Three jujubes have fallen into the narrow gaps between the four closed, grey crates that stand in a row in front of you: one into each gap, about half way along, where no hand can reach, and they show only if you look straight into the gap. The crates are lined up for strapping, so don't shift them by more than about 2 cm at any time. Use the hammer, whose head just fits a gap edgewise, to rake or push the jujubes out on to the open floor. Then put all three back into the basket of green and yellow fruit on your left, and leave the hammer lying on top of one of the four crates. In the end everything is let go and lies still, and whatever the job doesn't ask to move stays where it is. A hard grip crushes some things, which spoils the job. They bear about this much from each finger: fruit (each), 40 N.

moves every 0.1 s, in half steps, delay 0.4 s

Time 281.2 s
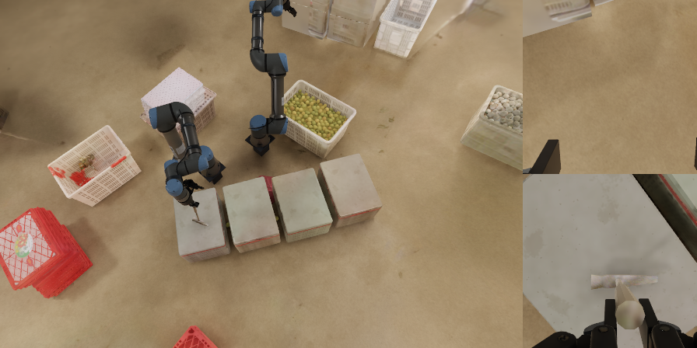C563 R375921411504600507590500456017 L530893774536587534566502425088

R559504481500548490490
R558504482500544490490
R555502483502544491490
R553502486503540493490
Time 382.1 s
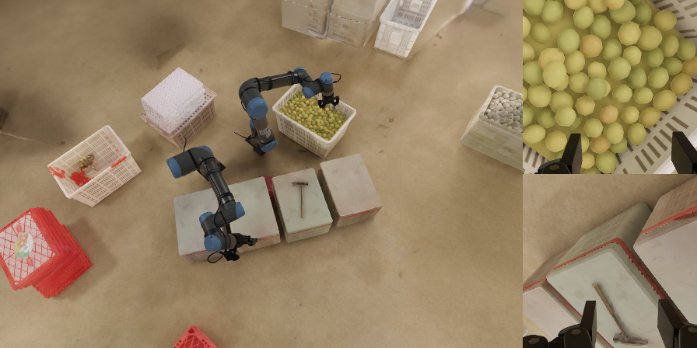C563 R462920362554580527418541541043 L587943591517598503598483507062

hold
hold
hold
hold
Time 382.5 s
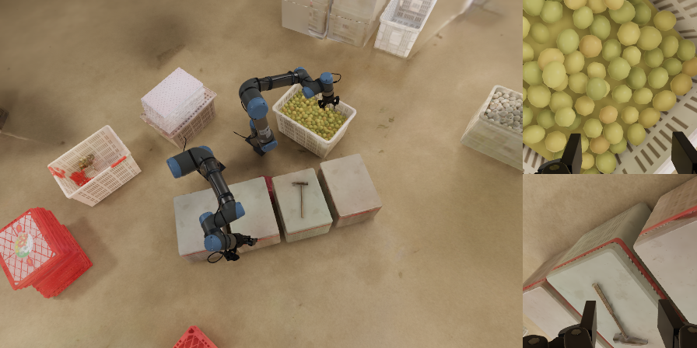C563 R462920362554580527418541541043 L587943591517598503598483507062

hold
hold
hold
hold
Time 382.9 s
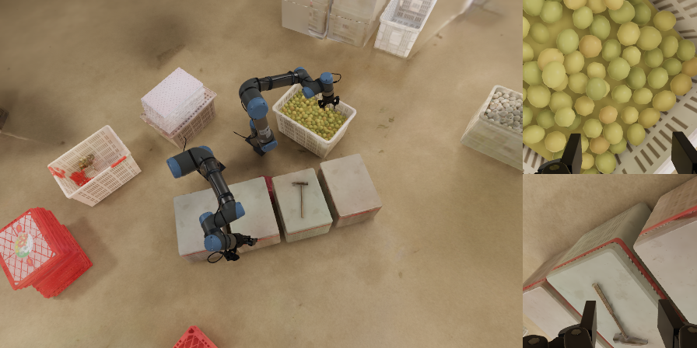C563 R462920362554580527418541541043 L587943591517598503598483507062

hold
hold
hold
hold
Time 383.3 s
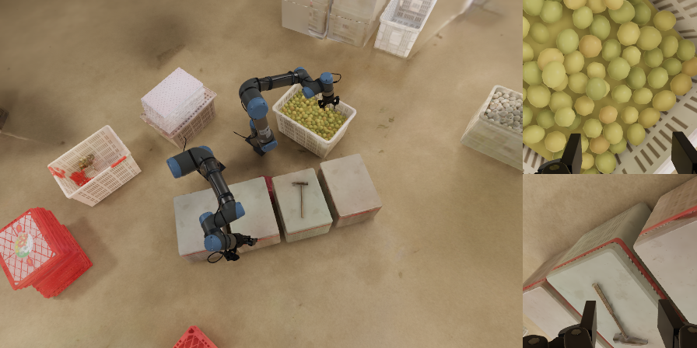C563 R462920362554580527418541541043 L587943591517598503598483507062

done
